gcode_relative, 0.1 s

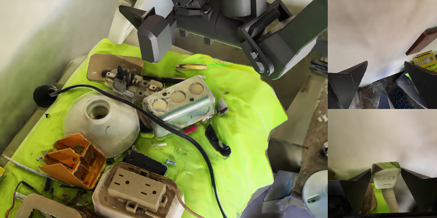R 521 -351 101, 94 29 -16, 28 -96 -9, 66. L 347 405 292, 78 2 -62, 1 -100 -2, 86. Camera 9 51 806, 40 -35 -84, -68 -74 -2

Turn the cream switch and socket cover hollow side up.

T1 G91 G1 X-2.2 Y-1.1 Z-5.4 A-1.8 B0.4 C0.3 S63.7
